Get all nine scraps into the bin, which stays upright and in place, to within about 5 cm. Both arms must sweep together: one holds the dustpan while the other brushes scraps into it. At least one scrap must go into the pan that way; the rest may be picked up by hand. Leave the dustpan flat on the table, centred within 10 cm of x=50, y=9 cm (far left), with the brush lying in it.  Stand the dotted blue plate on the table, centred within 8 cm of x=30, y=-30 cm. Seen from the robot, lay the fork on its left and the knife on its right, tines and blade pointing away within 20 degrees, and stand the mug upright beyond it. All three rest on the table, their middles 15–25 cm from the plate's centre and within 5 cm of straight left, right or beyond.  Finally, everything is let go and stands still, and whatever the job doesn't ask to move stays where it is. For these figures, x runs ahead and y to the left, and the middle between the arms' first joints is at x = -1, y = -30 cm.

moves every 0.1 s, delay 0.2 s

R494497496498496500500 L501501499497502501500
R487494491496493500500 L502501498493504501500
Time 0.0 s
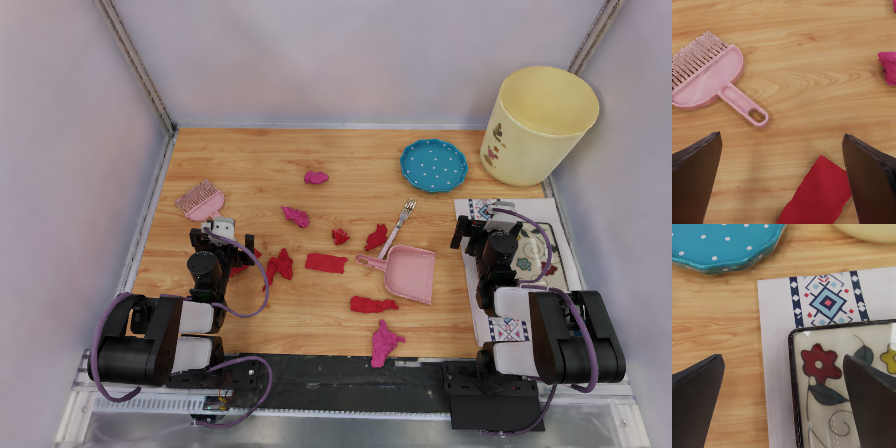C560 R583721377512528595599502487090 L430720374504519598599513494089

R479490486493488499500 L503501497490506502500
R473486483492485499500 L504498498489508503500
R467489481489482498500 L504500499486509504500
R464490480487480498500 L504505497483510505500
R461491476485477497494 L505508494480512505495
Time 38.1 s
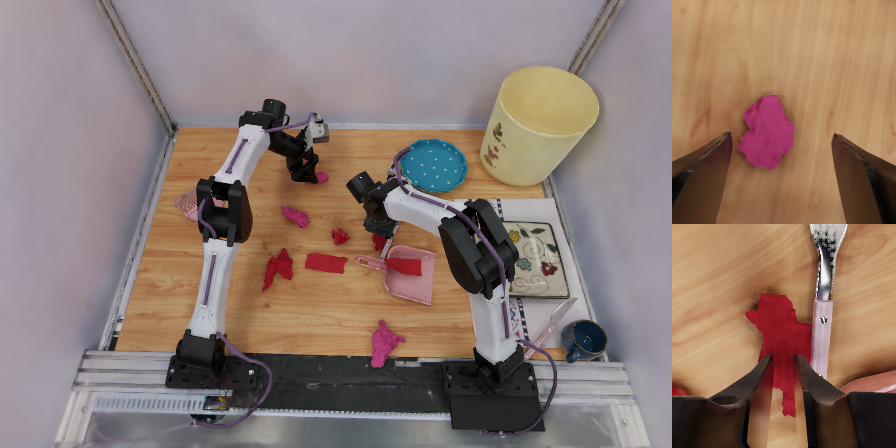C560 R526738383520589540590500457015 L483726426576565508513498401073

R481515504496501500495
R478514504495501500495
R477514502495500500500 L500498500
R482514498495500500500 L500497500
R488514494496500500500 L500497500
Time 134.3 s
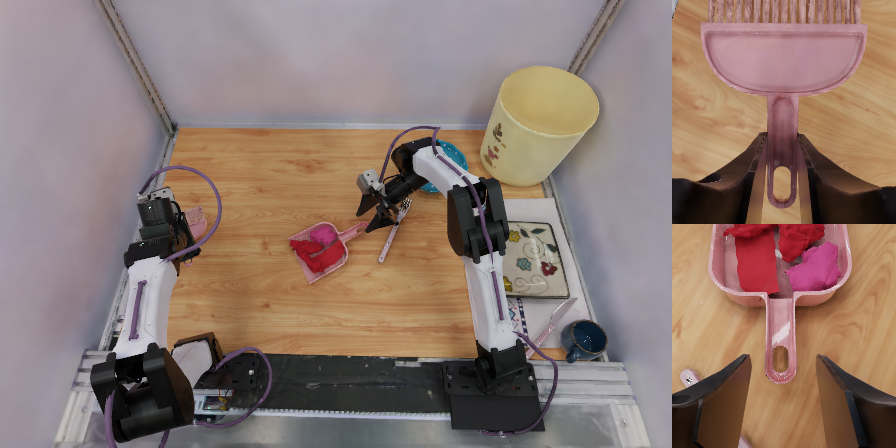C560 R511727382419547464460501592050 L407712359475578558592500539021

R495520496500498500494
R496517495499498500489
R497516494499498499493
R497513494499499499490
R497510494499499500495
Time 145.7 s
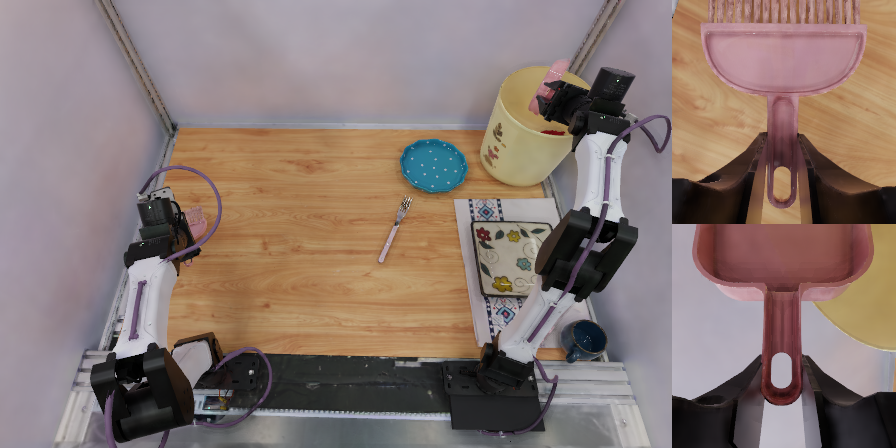C560 R616663431512547587467585459026 L407712359475578558592500539021

R499502500
R499502500
R492499495500494488490
R485496490500488475490
R474491484500479457490
R465490480500473444490
R459493480500468435490
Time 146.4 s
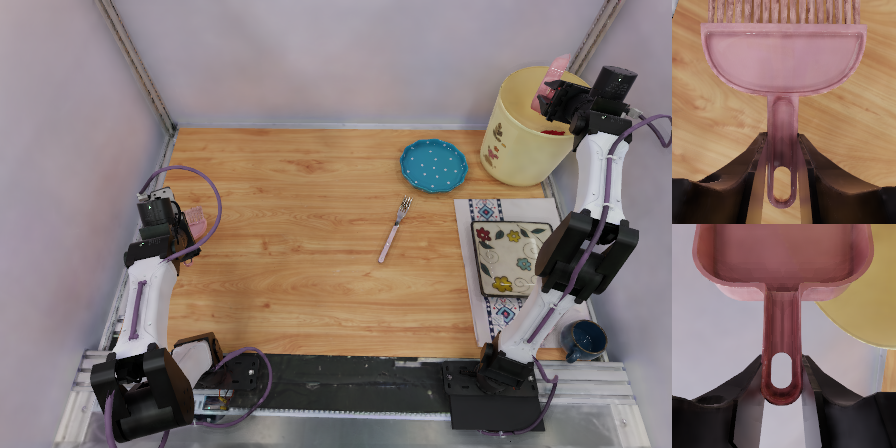C560 R616661429513546588478588458026 L407711359475578558592500539021

R455497481500466430490
R448510479498465428490
R443521476498465427490
R433531474497466429490
R429535473497466431490
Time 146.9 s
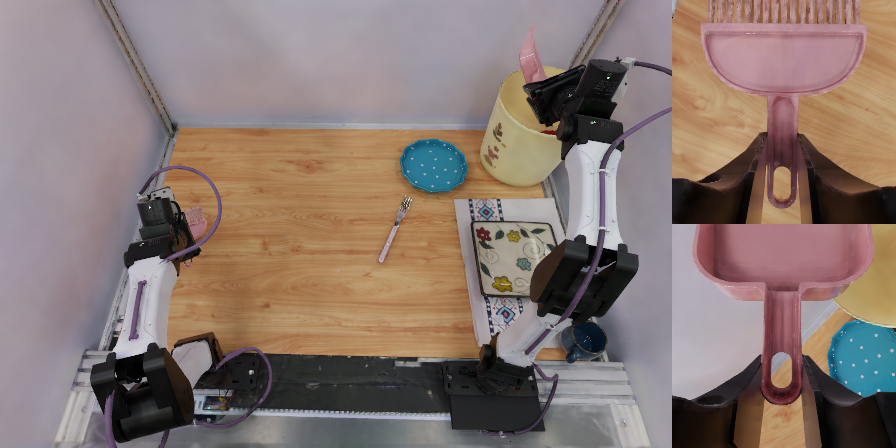C560 R599653419507536593557575466026 L407711359475578558592500539021

R427538478499469441490
R426542483500472450490
R426547490501477464490
R424551495501481475490
R423551499502484485490
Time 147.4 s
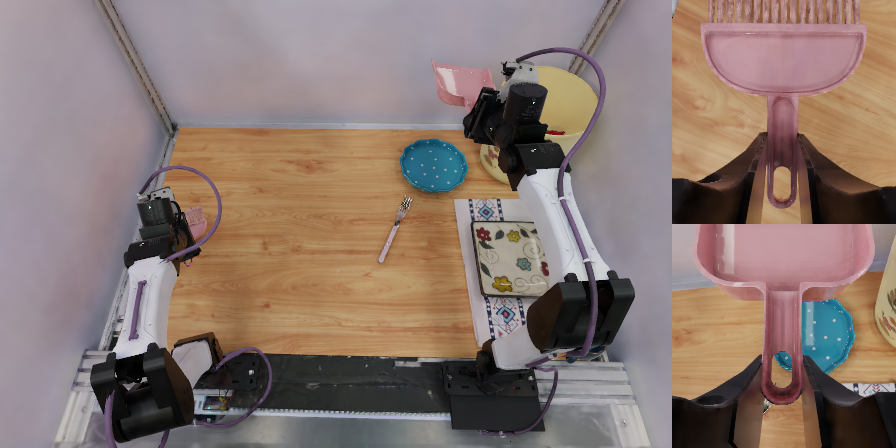C560 R566662407490538592598518503026 L407711359475578558592500539021

R422550501502486492490
R419551504502486495490
R416556505501486497490
R415560503500486497490
R414559500500486498490
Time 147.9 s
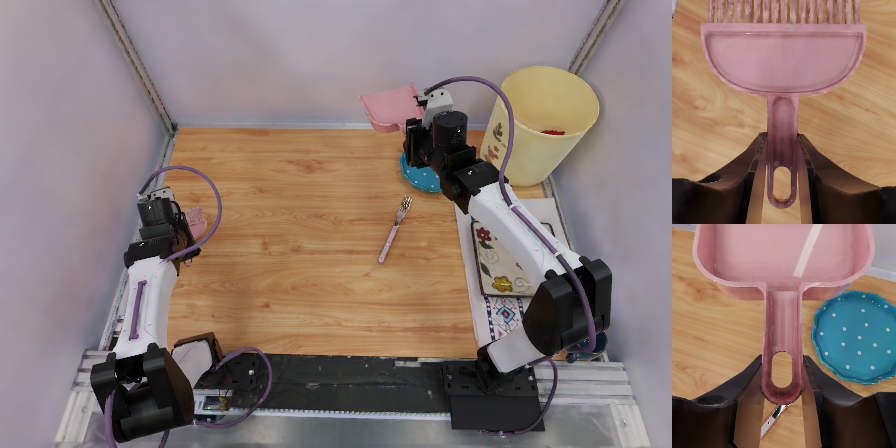C560 R538673404475538589596502526026 L407711359475578558592500539021

R414557499500486499490
R413556498500486499490
R412552499501486499490
R409545500502486501490
R408540499503485502490
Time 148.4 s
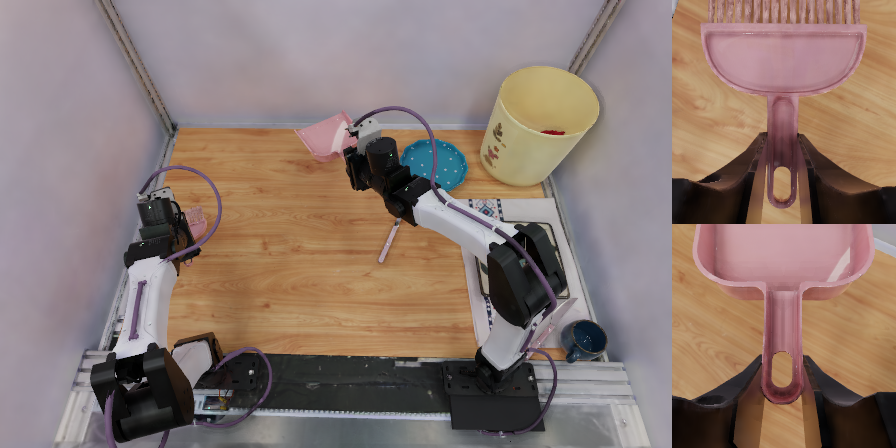C560 R505692402458541581589501546026 L407711359475578558592500539021

R408540497503484502490
R408544495502483501490
R407548492501482501490
R411549489501482500490
R415550487500483500490
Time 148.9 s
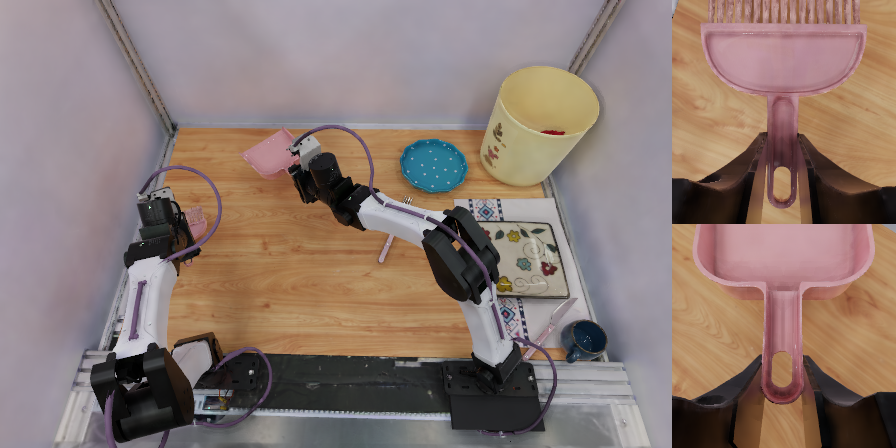C560 R472706403444540572579500561026 L407711359475578558592500539021

R427549489500485499490
R437550491498487498490
R456553494497490496490
R468556498496493495490
R481556497496496494490
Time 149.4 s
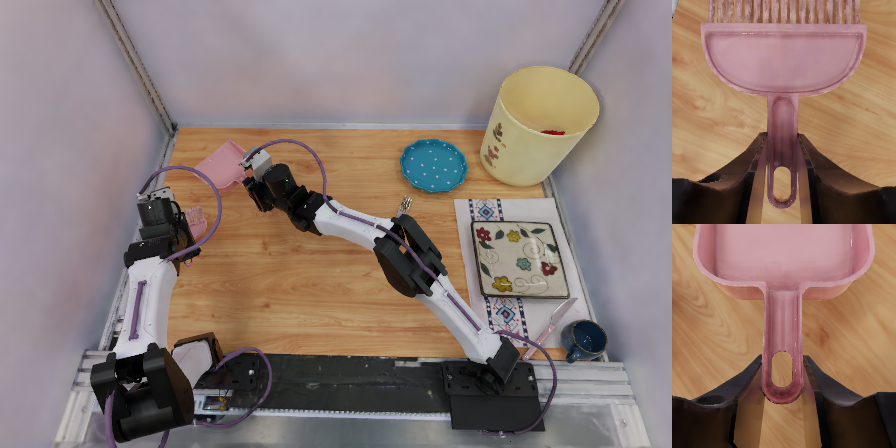C560 R439717403429534562566500575026 L407711359475578558592500539021

R485552497496497494490
R490549494496497494490
R491544493496497495490
R494544491496497495490
R495545490496497495490
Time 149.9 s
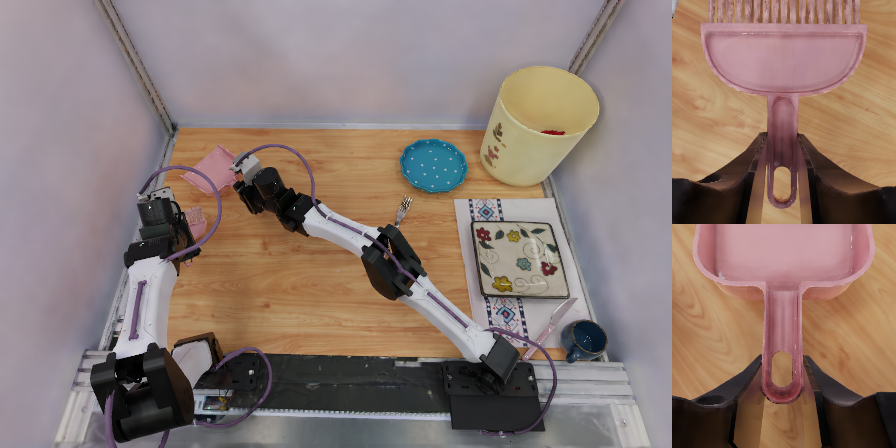C560 R433726407428535560564500577026 L407711359475578558592500539021

R496542489496497495490
R497537489497498496490
R497532489497498496521
R497529490497498497521
R496529489497497497520
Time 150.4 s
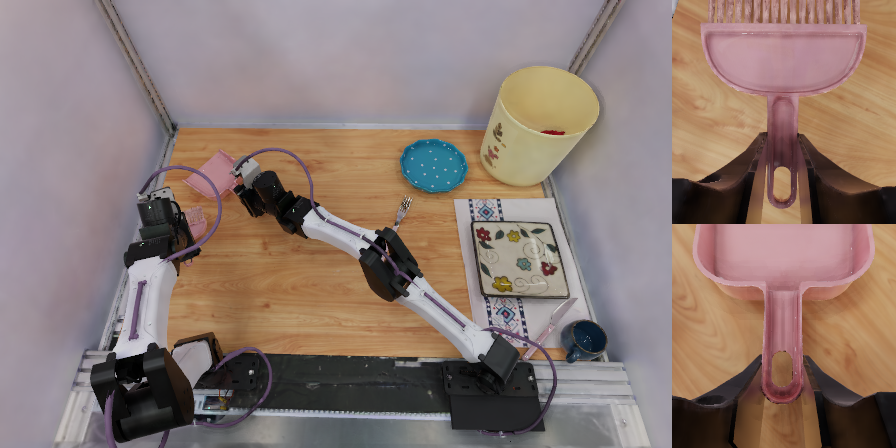C560 R432730407428536559564500577026 L407711359475578558592500539021

R496529489497497497500
R497528490498498497500
R497527491498498497500
R499523493498499497500
R501515496
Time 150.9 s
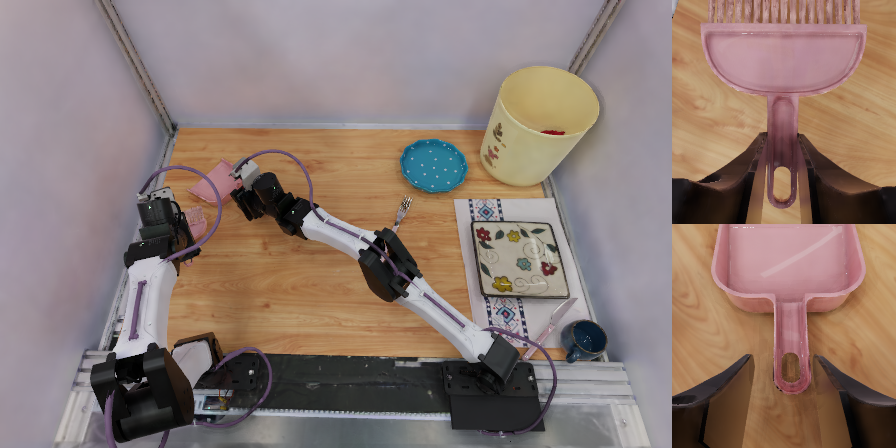C560 R431732406428537558563500578046 L407711359475578558592500539021

R502505500
R502497502
R501493502
R501494502
R501494502
